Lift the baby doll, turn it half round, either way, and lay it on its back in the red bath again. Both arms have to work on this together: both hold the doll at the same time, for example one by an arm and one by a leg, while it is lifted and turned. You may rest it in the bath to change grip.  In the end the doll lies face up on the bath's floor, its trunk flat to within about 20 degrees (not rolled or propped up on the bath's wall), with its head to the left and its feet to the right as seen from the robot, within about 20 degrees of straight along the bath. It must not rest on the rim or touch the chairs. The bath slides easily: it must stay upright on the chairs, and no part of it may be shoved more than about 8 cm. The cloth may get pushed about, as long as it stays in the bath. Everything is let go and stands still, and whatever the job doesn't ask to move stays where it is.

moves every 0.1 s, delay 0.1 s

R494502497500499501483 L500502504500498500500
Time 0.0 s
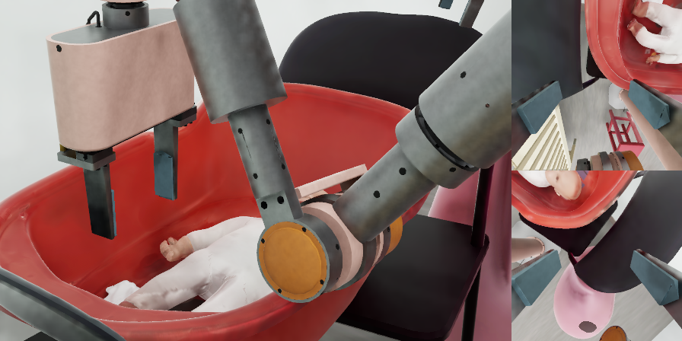C523 R586559553476596513481483597078e628559571 L475570389498600502550500586078e511566365

R488505494499498502483 L500504509500496499500
R477510489498497503494 L501508518500493499500
R468514485498496504500e503506497 L501510525500490499500
R458520480498494506500e503510493 L502515533500487498500
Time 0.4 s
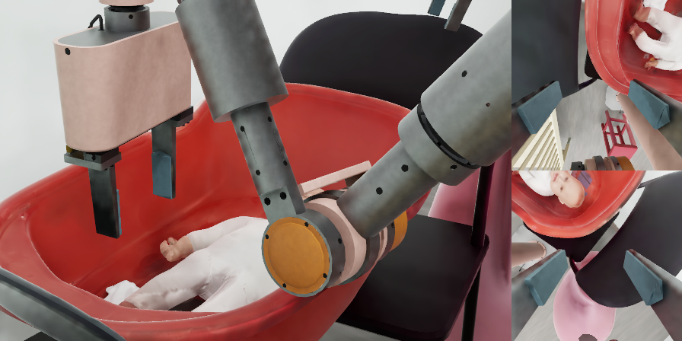C523 R576562549470595509478484596062e628561569 L475572395498600501541500591078e513566368

R451525477497493506500 L502518538500486497500e508501514
R449528476497493506500 L503521541500486497500e506500512
R449529475497493506500 L502522541500486498500
R449531474497493506500 L502522541500486498500
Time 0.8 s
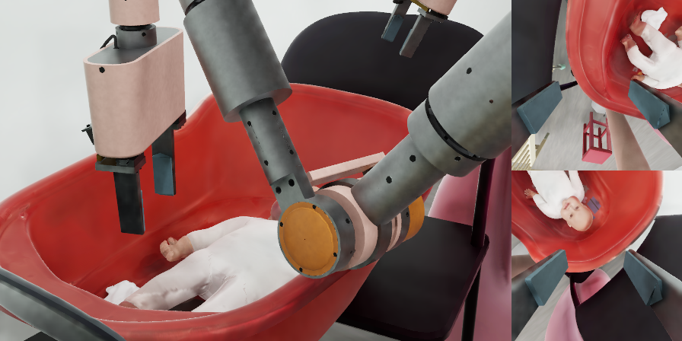C523 R554572540461592502470485594062e628566564 L475581411501600501518499598078e516566375

R449532475497493507500 L503523542500486497500
R450533475496493506500 L503524541499486497500e504496512
R450533475496493506500 L503525540499486498500e500495508
R451535476496493506500 L502525538500486498500
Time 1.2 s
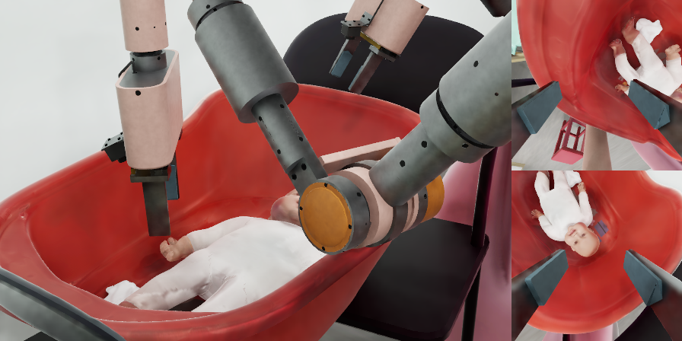C523 R532586530452587492462487591062e627572557 L476591428505600501496500600078e520565383

R451535475496493507500 L502526538500485498500
R452536476496494507500 L503528537499484497500
R452537476496493507500 L504528535500484497500e497492507
R454538476496492507500 L504529531500483497500e494494501
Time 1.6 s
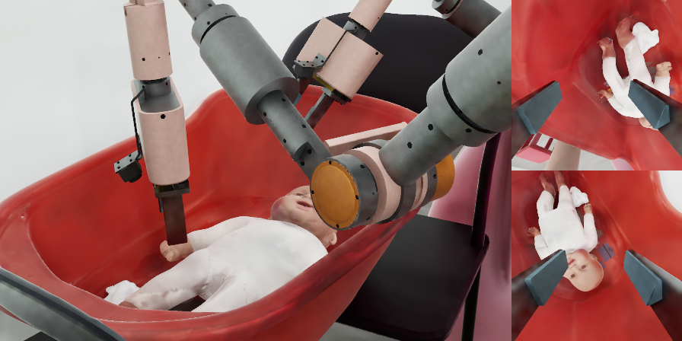C523 R511600521444581483454486588062e625576549 L477602444508600502470500596078e522563388

R456539477496493507500 L502531527499483498500
R464534480496493507500 L502528520500484498500
R470529482496493506500 L504524514500486498500e498499499
R480521487496496504500 L504518508500490498500e492499492
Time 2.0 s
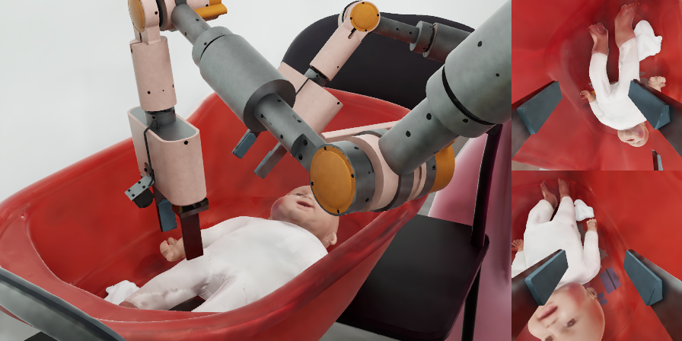C523 R496613513438574473446485583062e622577542 L477612451510599503450502587078e522561390

R487513492497498503500 L501513503500494499500
R494505495 L500507501500496499500
R499501498 L501502501
R500499498
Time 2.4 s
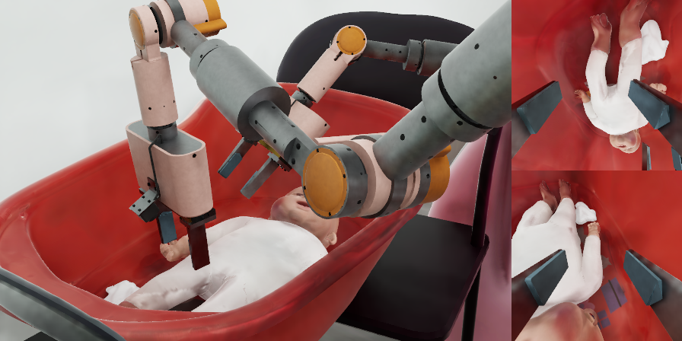C523 R492619511437571469444486582062e620578539 L478617452511599504443503582078e520561388

R501499498
R501499498
hold
hold
hold
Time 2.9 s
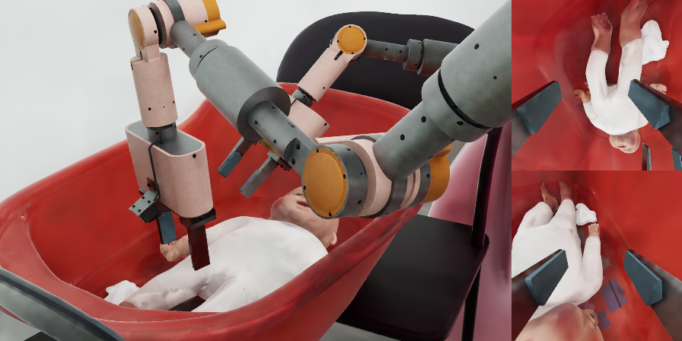C523 R492618511437571469444486582062e620577539 L477617452511599504443503582078e520561388

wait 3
R501500500 L501507501500501499500
R501499499501500499500 L501513501
R503499497502500496500 L503526502502502497500e492500490
R505499496502500495500 L505537503503504495500e489499489
R505496494502500495500 L506545501501504495500
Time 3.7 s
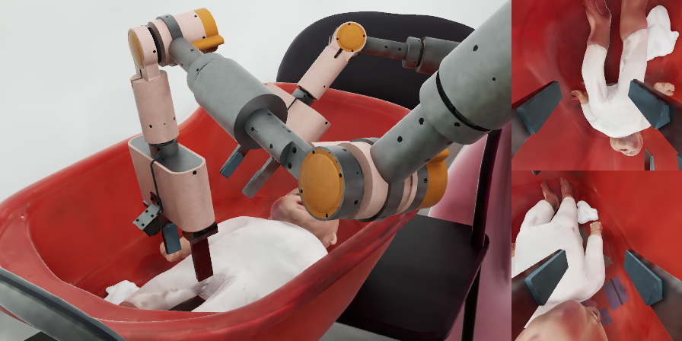C523 R493618509440574470444487582062e619577539 L479627454516599507446503584078e519561387

R506496494503500494500 L506548501501503495500
R504497496503500495500 L507542501500502497500
R503497497502500496500 L506535502
R503498497501500497500 L505526501e495495500
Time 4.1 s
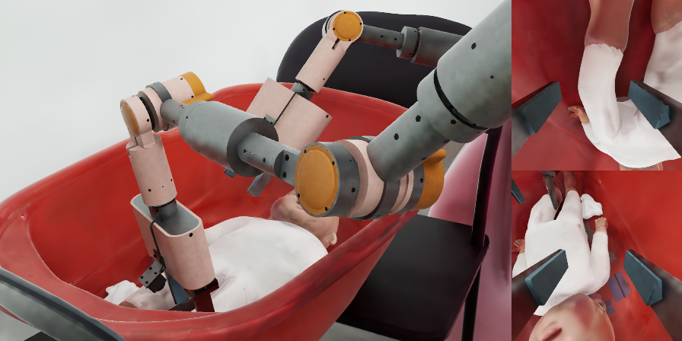C523 R495617507446580473443489581062e616575538 L481645454520598507448505586078e518560387

R502499498 L504518501e493495498
R501499499501500499500 L503513500
L502510500
L501505501
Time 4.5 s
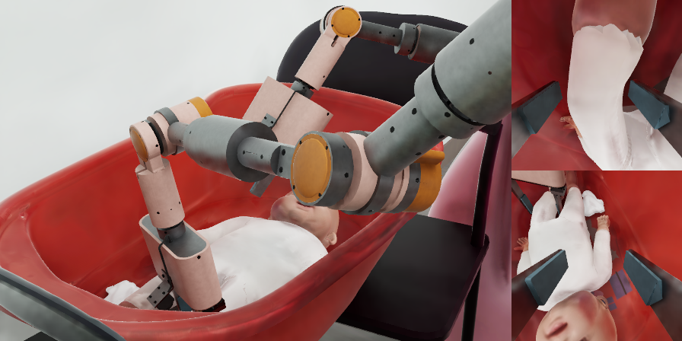C523 R496617507447581474443489581062e615574538 L482651454520598506448505585078e518559388

hold
hold
hold
hold
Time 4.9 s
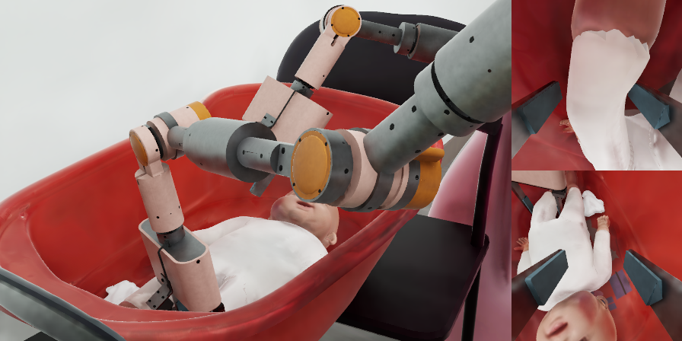C523 R496617507447581474443489581062e615574538 L482651455520598506448505586078e518559388

L500500500500500500460
L500500500500500500460
L501500500500500500460
L501500499500500500460
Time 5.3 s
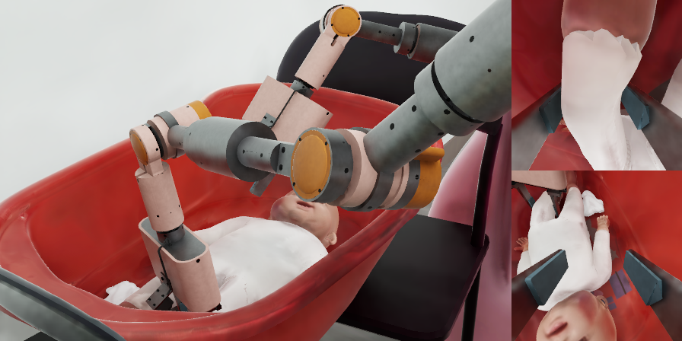C523 R496617507447581474443489581062e615574538 L482651455520598507448505586053e518558388

L500500499500500499460
L500500500500500500460
L500500500500500500460
L503499500501500501490
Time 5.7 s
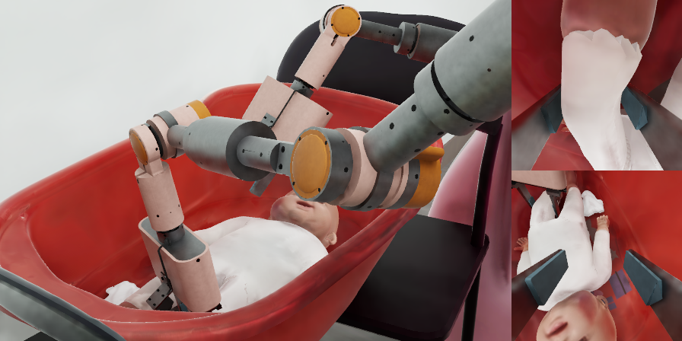C523 R496617507447581474443489581062e615574538 L482651455520598506448505585053e518560387

L506498503503501503490
L513499503505503505490
L516498504506504506490e507529467
L515499504506504505490e502519473
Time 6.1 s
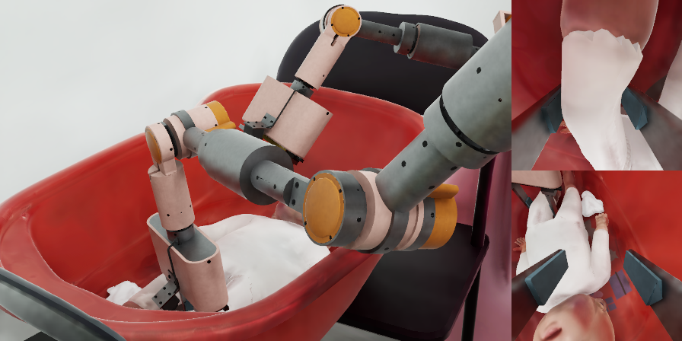C523 R496617507447581474443489581062e615574538 L485650456513598511449497586052e520567380

L511500501504503503490
L506500501
L502500502
L502500502
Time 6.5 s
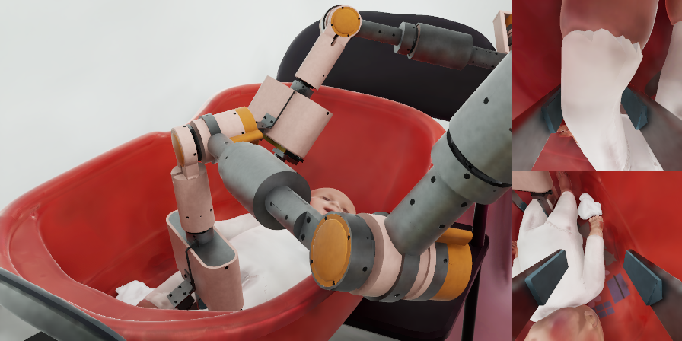C523 R496617507447581474443489581062e614574538 L488650456510599514451493587052e521571374

L502500502
L501500502
hold
L501500502
L502500502
R497505498500499499490 L502500502
R494509497500499498490 L501500502
R488518494501499496500 L501500502
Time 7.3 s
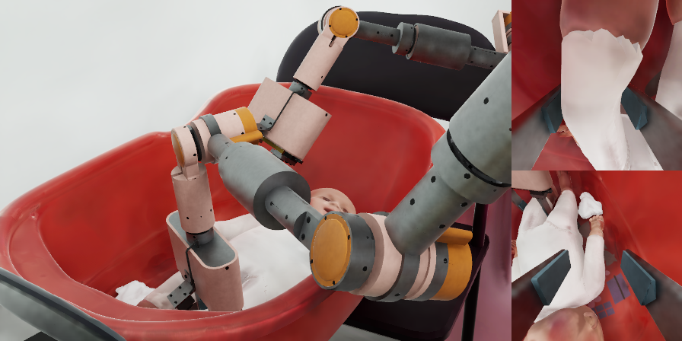C523 R495619507449582474442490581054e612572536 L488650456510599514451493587052e521571374

R482525490502498495500 L501500502
R479529488502498496500 L501500502e491495495
R478531487501498497500 L502500502e489495494
R482530489
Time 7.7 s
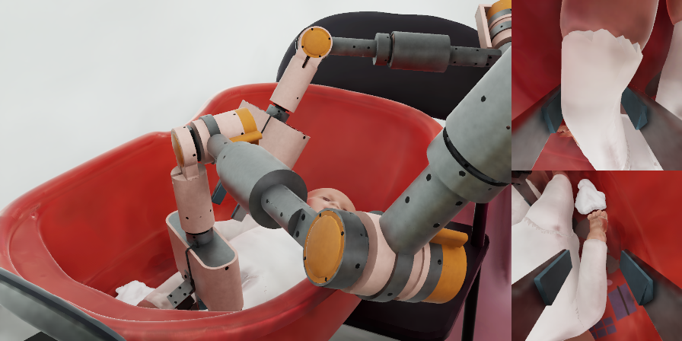C523 R487631502454585474439491579053e604567530 L488650456510599514451493587052e520570373

R485524491
R489518493 L501499502
R492513496 L501499502
R495510497 L502500502e493496497
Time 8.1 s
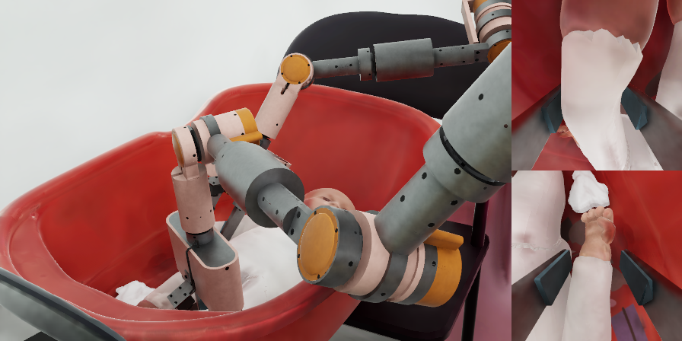C523 R482638500454585474439491579053e597562523 L488650455510599514451493587052e518570373

R496508497 L501500502e492495496
R498504498500500499460
R500501499500500499460 L501499502
R500500500500500500464 L501500502
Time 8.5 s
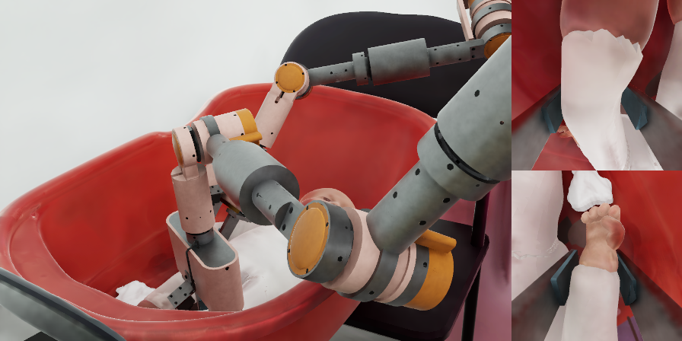C523 R481641498456586474439492578035e595559520 L488650455510599514451493587052e517569372

R500500500500500500466 L501500502
R500500500500500500467 L501499502
R500500500500500500468 L501499502
L501500502
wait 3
L501499502
L501499502
hold
hold
R500494501500501499490 L500494502
R500489502500502498490 L499488503500501499490
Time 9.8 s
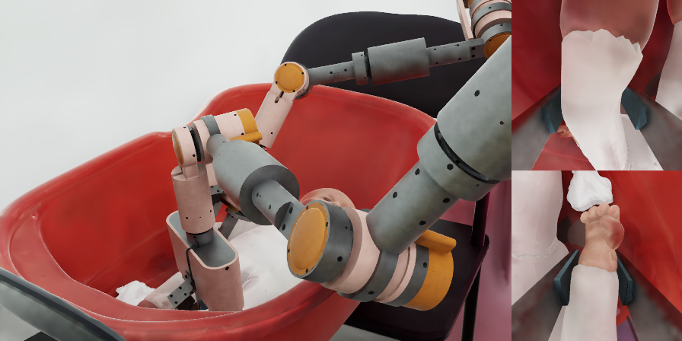C523 R481641499456586475439492579033e594559520 L488650456511598514452493587052e516568372

R499480503499504497490 L498478503499503498490
R498472505499505496490 L495470503498504497490
R498463507499508495490 L491459505497505498490
R499457508499511494490 L488452505496506499490
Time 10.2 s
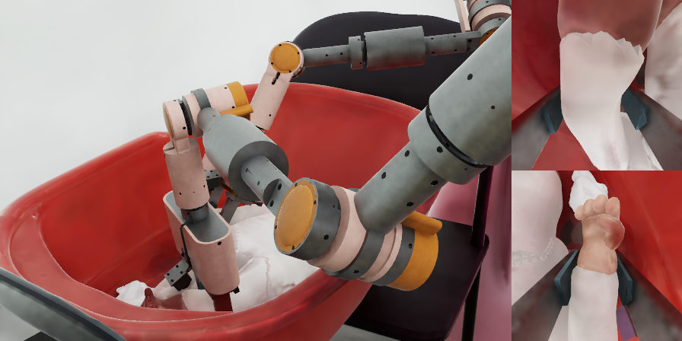C523 R482633500460589476443496582033e593557522 L487641457515598511456497590052e513563375

R501454508500513494490 L484447506496509501490e480462519
R502453509500515494490 L481445506496511503490e480457520
R503454508500517495490 L478445507495512505490
R504455507500518496490 L478445508496513507490
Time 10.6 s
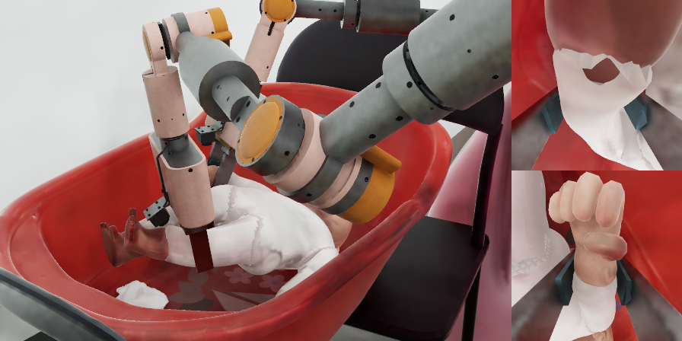C523 R484613504466593485464502593032e590551526 L479617459513599501473502596052e506546384

R506457506499519496490 L477446510497514509490
R507458506499520497490 L476448512497516510490
R509460506499523497490 L475449515498517511490
R510462506499524497490e495493495 L475450518499518512490
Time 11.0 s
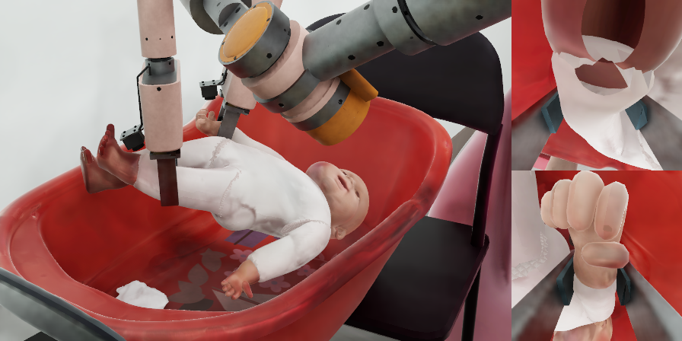C523 R487598506468595493491504599031e588547527 L471598463501600496494504600052e503532391

R512467504498526498490e496495492 L476453523500519514490
R513470503497527498490 L477456527501521514490e508476519
R514477503496528498490 L480464530502521512490e510484517
R514483502496527498490 L483471533504521511490
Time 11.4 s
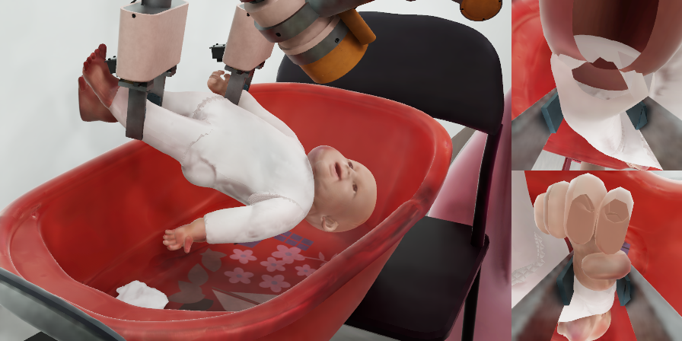C523 R493584509472596503536508593031e587545525 L461577475480598501531506595052e505520399

R515490499496528497490 L487479534505521510490
R516494496495528497490 L490483534505522509490
R517499492494527497490 L495490533505522507490
R518503489494527497490 L499495532505522505490e506504506
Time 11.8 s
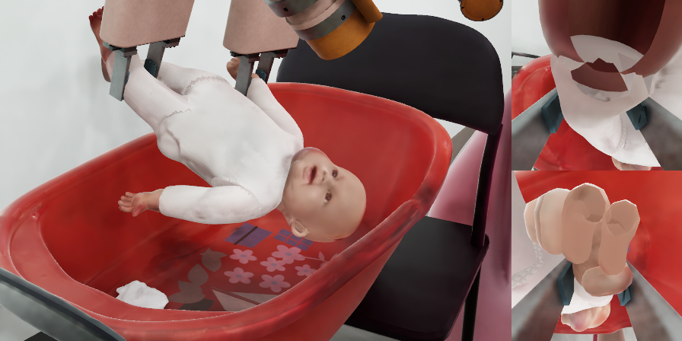C523 R499582509477597507568510572031e586545522 L457572487471595514559506581052e507517402

R518508484493527496490 L504501530505522503490e505509504
R518511481492527496490 L508506529506521501490
R517515478491526496490 L511510525506521500490
R515517475490526496490 L514513524507521499490
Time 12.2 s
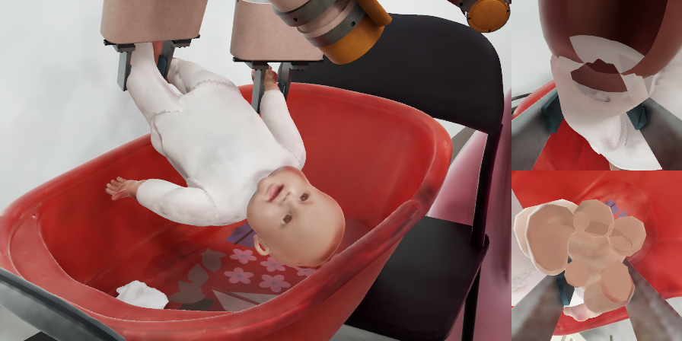C523 R507586502486599505594512532031e588549516 L460574500476592531587505549052e508520402

R514519472490526497490 L517517521508520498490
R512521470490526497490 L519520518508519497490
R511525468490526497490 L521524514508519495490
R509527468491526498490 L522526511509519494490
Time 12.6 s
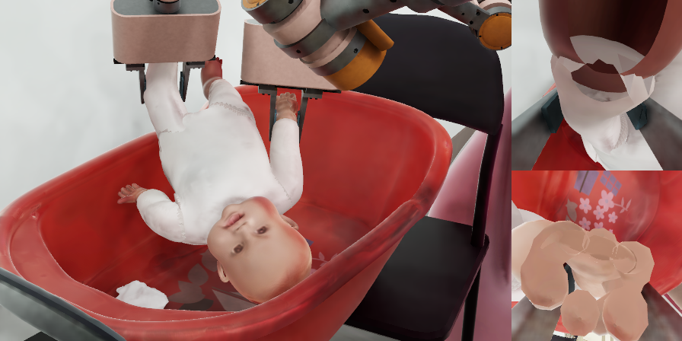C523 R512595491491599496599508489031e591555512 L468583507492589546599501515052e508528399

R508532466492526499490 L524532506510517493490
R507536465492527498490 L525537503511516492490
R507542467494525498490 L524545499511514492490
R505546470497523499490 L522549496511512492490e504525489
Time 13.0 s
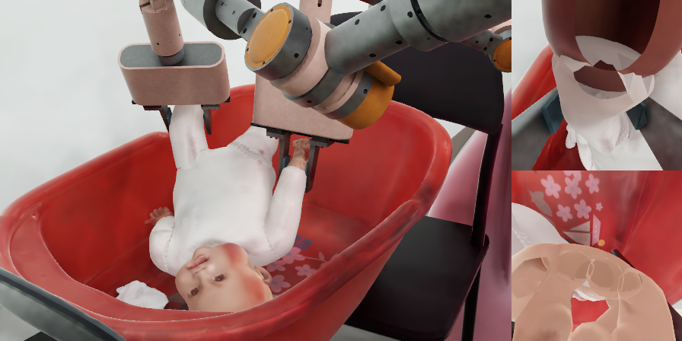C523 R515608479490599490589504455031e596561510 L477596509511582556599494488052e508537396

R505548477499517499490 L516550494511507493490e505525488
R503549484501510500490 L509550492510503495490
R504545491502505500490 L506545493509501497490
R500500500500500500490 L500500500500500500490
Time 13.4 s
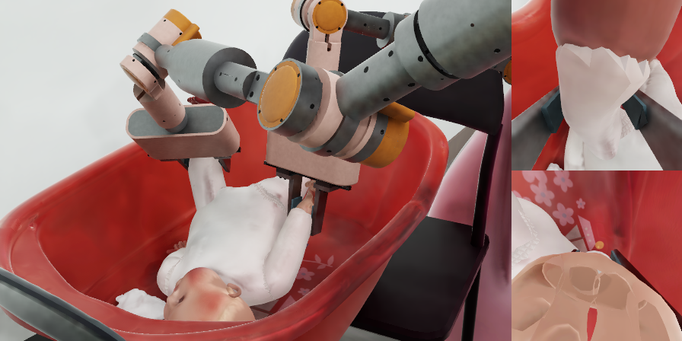C523 R519619473493599489576498435032e599566509 L484614510524566571597485481052e511546392

R500500500500500500490 L500500500500500500490
R502501501 L499507500
R502501501 L500507499
L500502499
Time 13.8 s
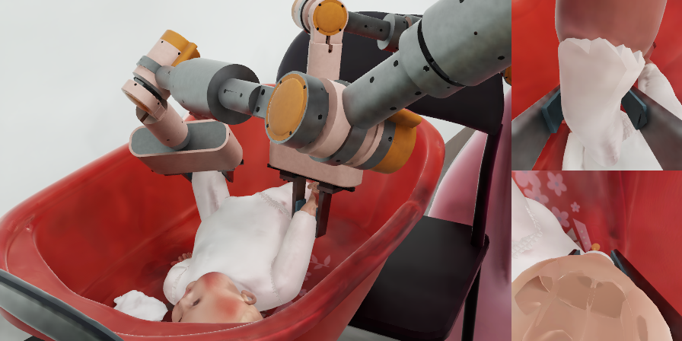C523 R520620472493599489577498436032e599566508 L484615510524567571597484482052e512548392

R498499501
hold
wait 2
R499496501 L499498499
R499493502 L499495499500500501490
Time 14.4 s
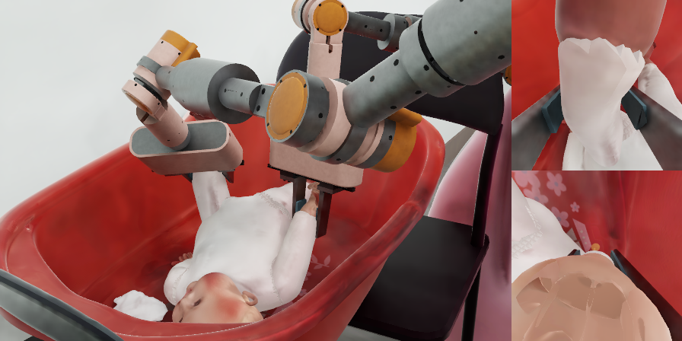C523 R520620472493599489577498436032e599566508 L484615510524567570597484482052e512548392

R498496499498503500490 L500503499499499503490
R497501495496507500490 L501512500498499505490
R495509490495511501490e503503502 L503519498498502506490e500501499
R494516486496512501490e504505499 L505522495499505506490e499501499
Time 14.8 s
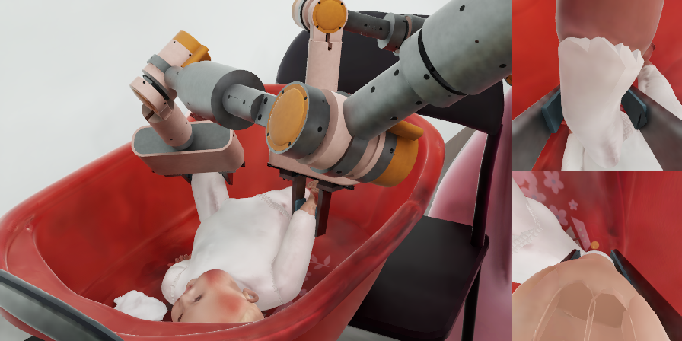C523 R519620470492599485572496431032e600566508 L484618510520569569598489483052e513550391

R494519485497511501490 L504523492500506505490
R494519485497511501490 L505522492501506504490
R495516489498507501490 L504519493501505503490
R497515494500504500490 L503516495500505503490
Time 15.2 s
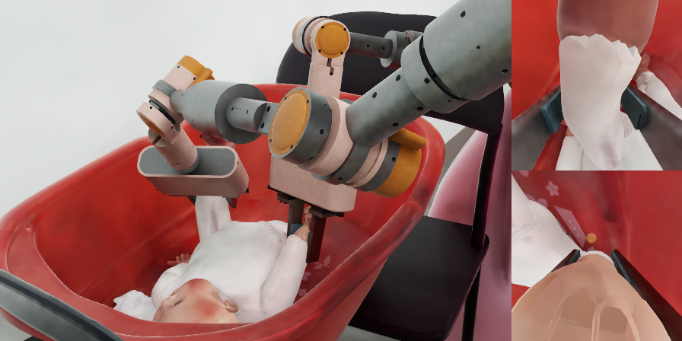C523 R516627464488598482562493422032e600567507 L485627507521570569597493478052e513551391

R498514498 L501514497500503502490
R499513501 L501514498
R499510502 L501510499
R499508502 L501506500
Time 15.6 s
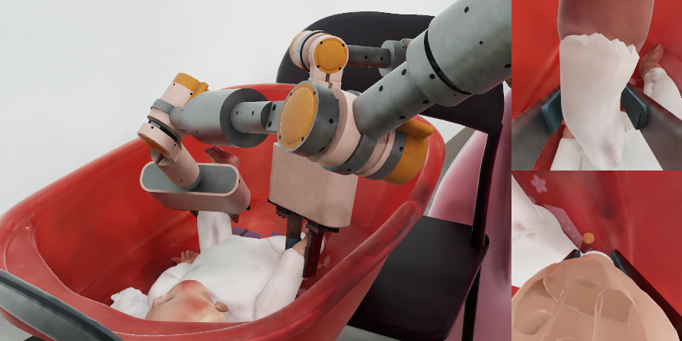C523 R516631463489598483559493420032e600567508 L486632507521570568597495475052e515550394

R499505501 L501504499e498492505
R499502501 Le497495501
R499501501 L500501498
R499502501
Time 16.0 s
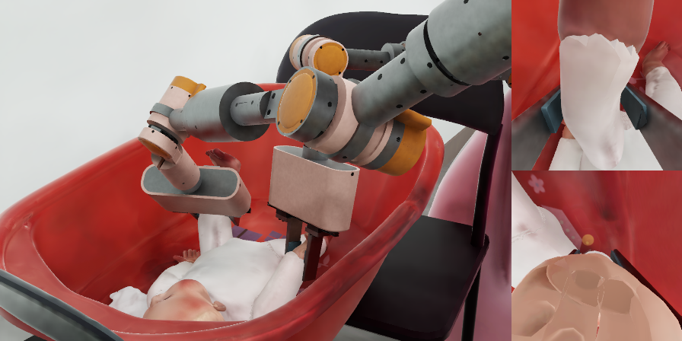C523 R516632463489598483559493420032e600567508 L486632507522570568597495474052e515548395

R499502501 L500501498
L499501498
L499501499
R499501501
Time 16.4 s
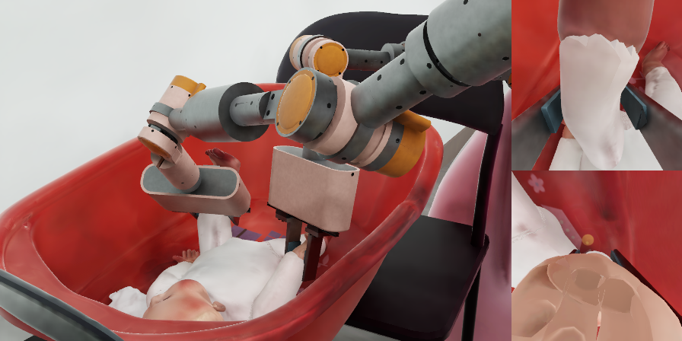C523 R516632463488598483560493420032e600567508 L486632507522570568597495474052e514548395

L500501498
hold
hold
hold
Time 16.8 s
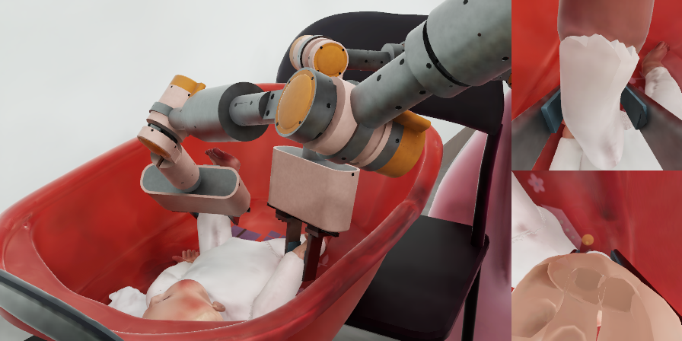C523 R516632463488598483560493420032e600567508 L486632507522570568597495474052e514548395

R499501501
R499501501500500501536 L500501500500501500527
R499501501500500501536 L500501500500501500527
R499501501500500500525 L500500501499499499518e500501499
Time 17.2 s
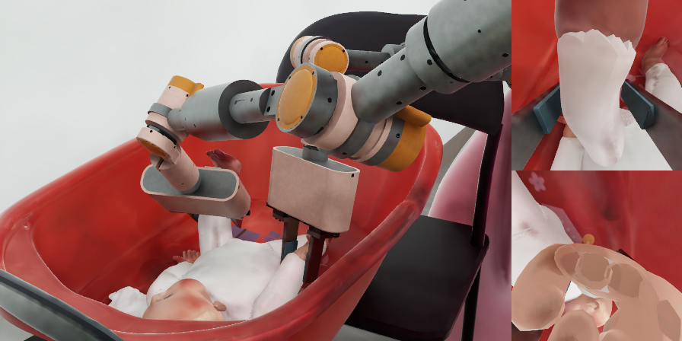C523 R515632464487598483560494420065e600567508 L486634506522571567596496473078e515547396

Le499503497
Le498502496
Le497502496
Le497503495
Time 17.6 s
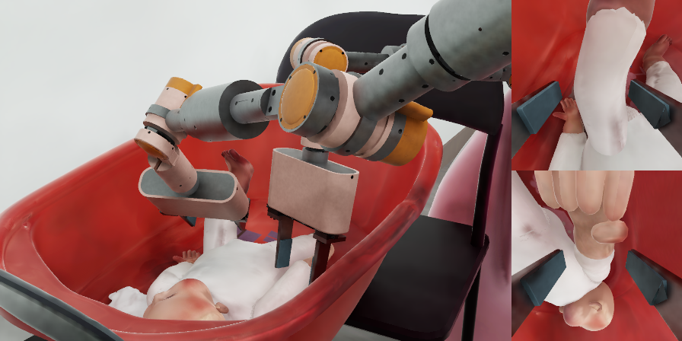C523 R516633464488598484560494420067e600568508 L486633505522571567596496473078e515548395

R501495501 L499496496e492510483
R502490502 L498493493e488515474
R503481505 L497487487
R503474507 L494481482
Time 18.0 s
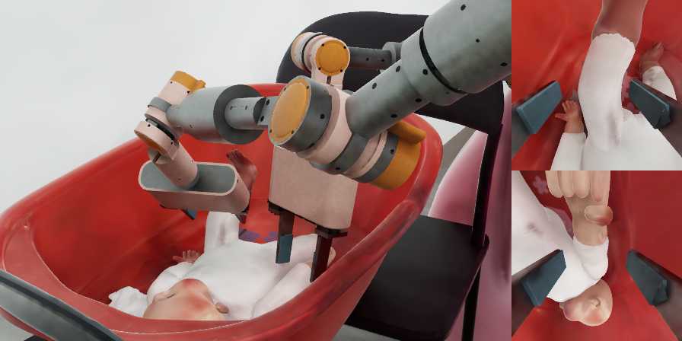C523 R516629465488598484560494420067e600567510 L485629504522570568596494474078e511550388

R506465511 L492474477
R509459515e501501505 L490466475
R510456521e502502505 L491462477
R512456523 L492458481
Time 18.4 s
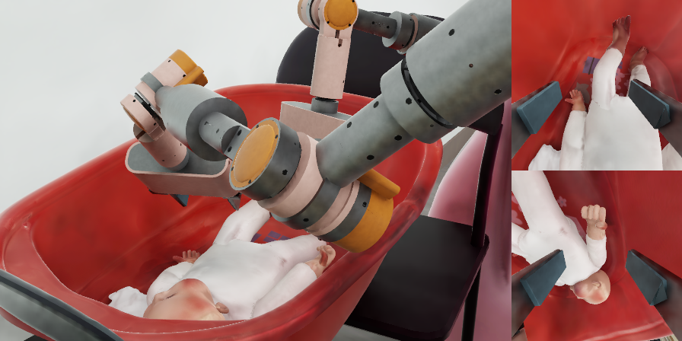C523 R520612471488598483560494421067e600567513 L483616495523570567596494473078e504553373

R511462522 L492462484
R510467519 L491468485
R506476513e499499500 L494477489e497501487
R503484508e500500494 L494485492e500504492
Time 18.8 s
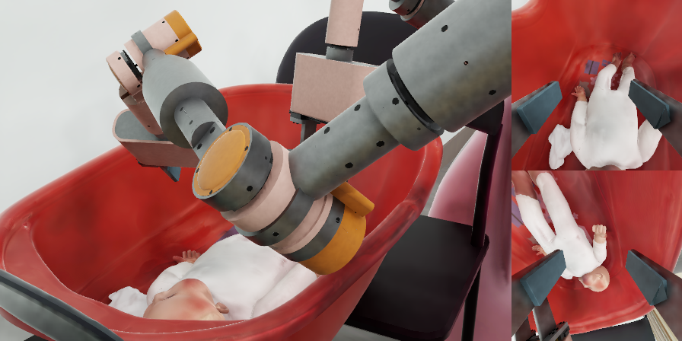C523 R524599479487598484560495420067e600566517 L481603488522571567596495473078e499551365

R502492503 L496492497
R501498501 L498498499
L498499500
L497499500
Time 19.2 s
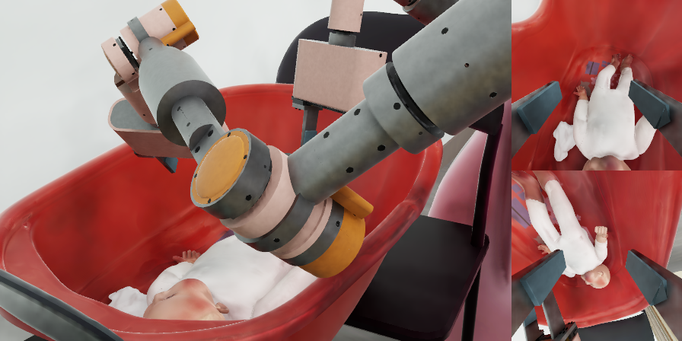C523 R524597480487598483560494420067e600566516 L481601488523571567596495473078e499551364

L497499500
L497499500
hold
hold
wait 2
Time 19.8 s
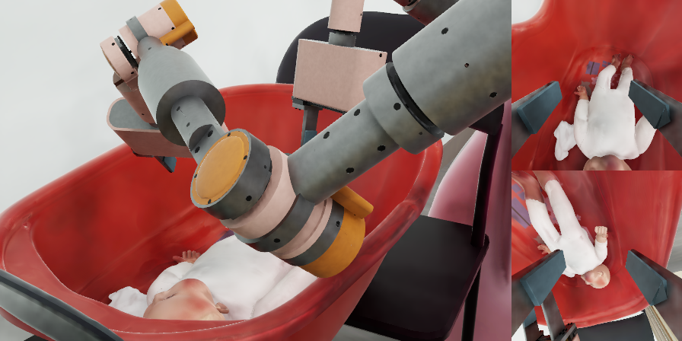C523 R524597480487598483560494420067e600566516 L480601487522571567596495473078e499551364

hold
hold
hold
hold
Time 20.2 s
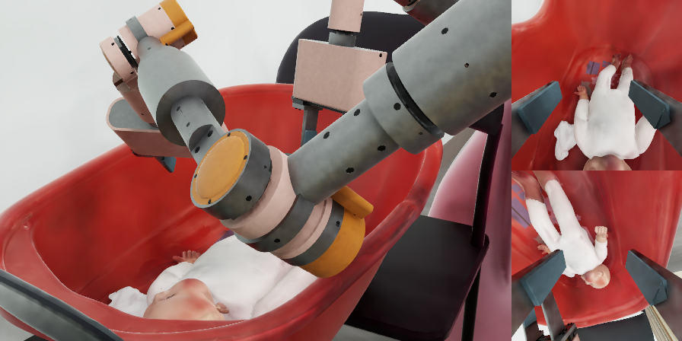C523 R524597480487598483560494420067e600566516 L480601487522571567596495473078e499551364

hold
hold
hold
hold
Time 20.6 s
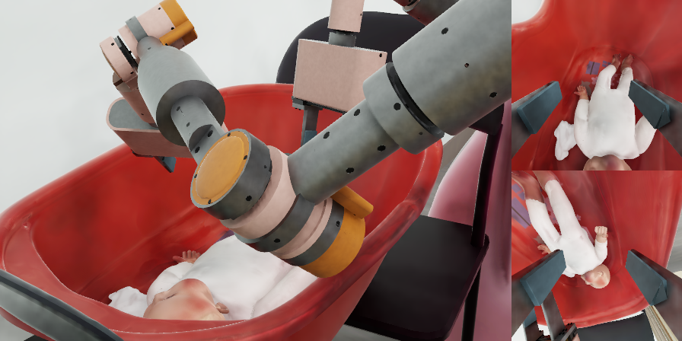C523 R524597480487598483560494420067e600566516 L480601487522571567596495473078e499551364

done
